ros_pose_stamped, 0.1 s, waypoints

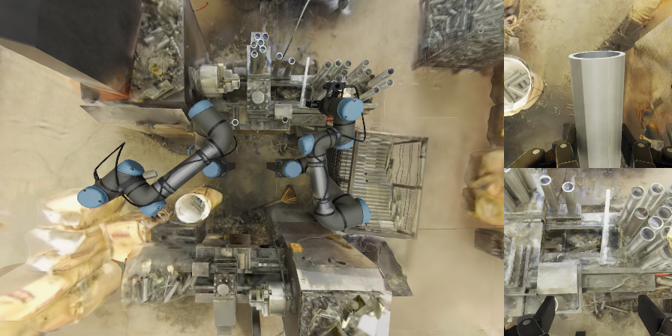R 372 -351 1329, 46 -3 -89, -2 -100 2, 87. L -31 610 1330, 13 24 -96, 97 15 17, 46. Camera 51 10 2105, -4 -1 -100, 0 -100 1
right_pose: {position: {x: 0.3717, y: -0.3506, z: 1.3294}, orientation: {x: 0.971, y: -0.008, z: 0.237, w: 0.013}}
right_gripper: {position: 0.0872}
left_pose: {position: {x: -0.0311, y: 0.6102, z: 1.3302}, orientation: {x: -0.639, y: -0.757, z: -0.135, w: 0.027}}
left_gripper: {position: 0.0458}

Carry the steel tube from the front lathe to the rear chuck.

left_pose: {position: {x: -0.2073, y: 0.5793, z: 1.3140}, orientation: {x: -0.330, y: -0.925, z: -0.174, w: 0.072}}
left_gripper: {position: 0.0059}
